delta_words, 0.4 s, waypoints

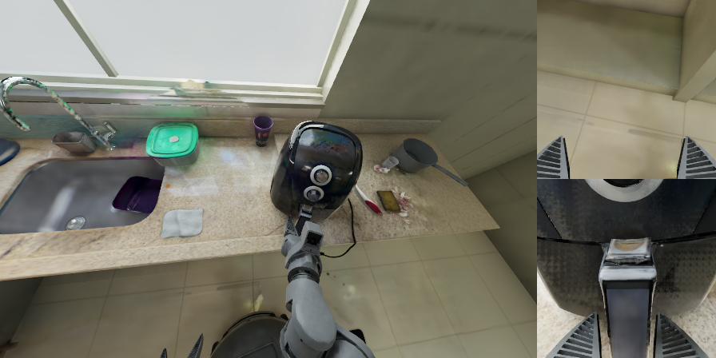R 168 565 150, 21 68 70, 96 0 -29, 60. L -232 859 -245, -12 88 46, 96 -2 29, 119. Base. Camera 625, 9 86 49, 99 -10 0

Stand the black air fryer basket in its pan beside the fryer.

R left 1 away 4 tipaway 0 open 1 L right 0 B500500500
